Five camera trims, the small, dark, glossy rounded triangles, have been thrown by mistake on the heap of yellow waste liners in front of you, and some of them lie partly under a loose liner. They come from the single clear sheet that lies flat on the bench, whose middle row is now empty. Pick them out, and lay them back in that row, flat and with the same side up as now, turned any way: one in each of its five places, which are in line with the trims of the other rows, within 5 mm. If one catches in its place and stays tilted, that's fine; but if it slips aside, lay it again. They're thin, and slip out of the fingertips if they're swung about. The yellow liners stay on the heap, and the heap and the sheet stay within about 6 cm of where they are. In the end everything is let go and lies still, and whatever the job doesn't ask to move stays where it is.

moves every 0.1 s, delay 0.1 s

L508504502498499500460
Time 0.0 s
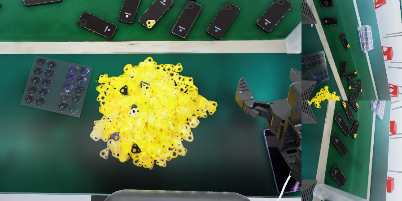C578 R561685307487559580599500516108e599665183 L394654284531557576592502460108e404659174

L516508504496499500460
L533513509492499501460
L543518512488497501460
L551517511487499501466
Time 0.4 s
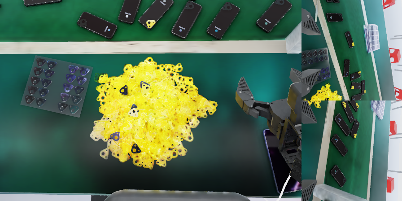C578 R561685307487559580599500516108e599665183 L402659286528564571593498464067e402659177

L531509508491499501476
L530513507486494501487e443432510
L543518508479492502500e432398517
L558522509472491501500e427380538
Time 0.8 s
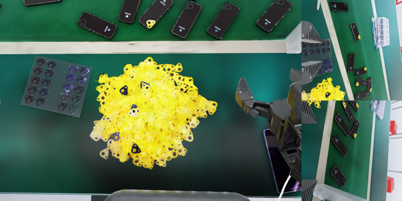C578 R561685307487559580599500516108e599665183 L413664290527571565594497465039e391651183

L568527509466487500500e430379568
L573535509459483499500e441389599
L575546507454481499500e456407624
L575558504449479500500e475428641
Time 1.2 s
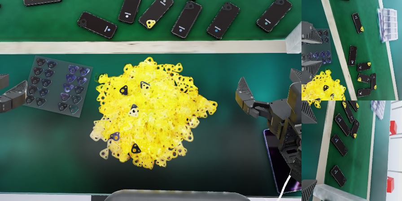C578 R561685307487559580599500516108e599665183 L428665296525579556594493467038e376627195

L572567500449481502500e497452646
L567567498454485504500e517475636
L556557500466492505500e531490607
L546542509477494503500
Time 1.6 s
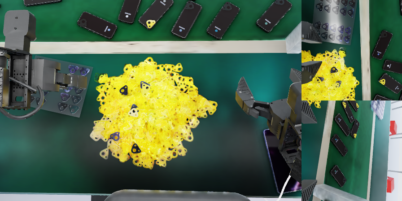C578 R561685307487559580599500516108e599665183 L454684299518598511598483494038e375610239

L543536512483495501500
L542536511486496501500
L530530506491497501500
L517524502495498501500
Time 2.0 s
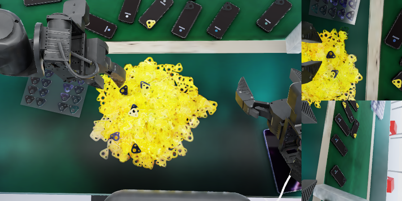C578 R561685307487559580599500516108e599665183 L472698303516598489599484504038e390611264

L506513500
L502505499
hold
hold
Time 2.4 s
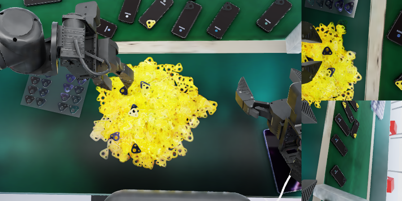C578 R561685307487559580599500516108e599665183 L475702303515598486599485506038e394613268

hold
L501511500501500500500
L501521500502499501500
L501526497502499502500
L502526496503499502500
L502515496
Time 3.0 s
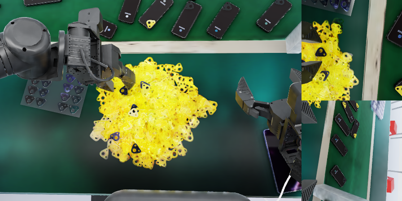C578 R561685307487559580599500516108e599665183 L475710304514599490599487507038e394616269

L501505496
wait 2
L501501501
L501502500
L500503500
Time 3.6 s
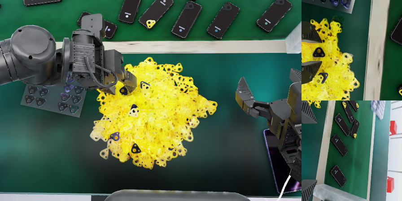C578 R561685307487559580599500516108e599665183 L476713303513599491599487507038e395617269

L500503500
L500503500
L500504500
L500504499
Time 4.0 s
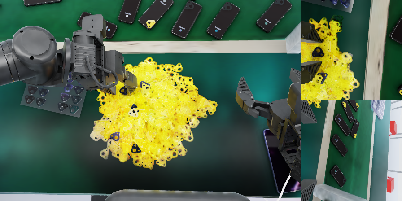C578 R561685307487559580599500516108e599665183 L476714303514599491599487507038e395618269

L500503499
L500503499e500508499
L500503500e500509498
L500503500
